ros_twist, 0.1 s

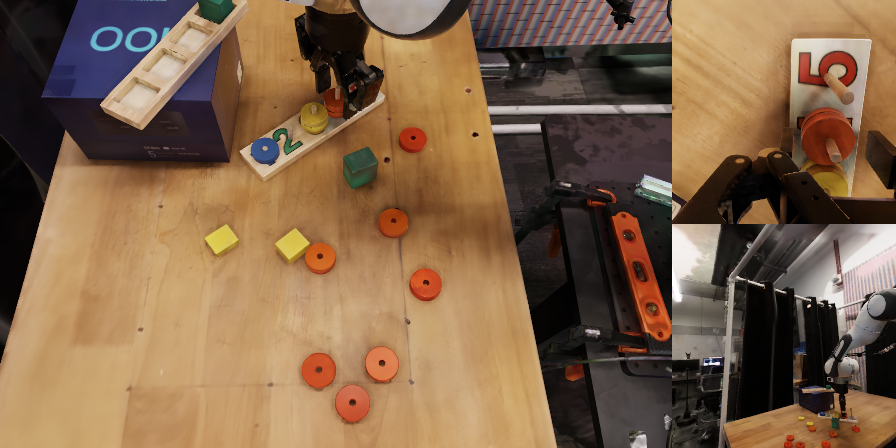R 569 -123 34, 0 0 -100, -70 71 0, 51. Camera 530 328 552, 4 -45 -89, -100 -9 0

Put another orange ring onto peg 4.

twist: {linear: {x: -0.003, y: 0.002, z: 0.067}, angular: {x: 0.00, y: 0.00, z: 0.00}}
gripper: {position: 0.060}
